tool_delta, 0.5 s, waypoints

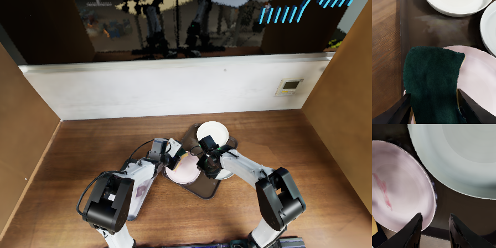R 75 811 392, -23 96 18, 77 29 -56, 29. L -57 809 469, 43 71 56, 80 -1 -60, 46. Camera 889, -1 76 65, 100 1 0

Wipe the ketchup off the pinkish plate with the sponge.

R489498512500498501501 L496498498501499499458
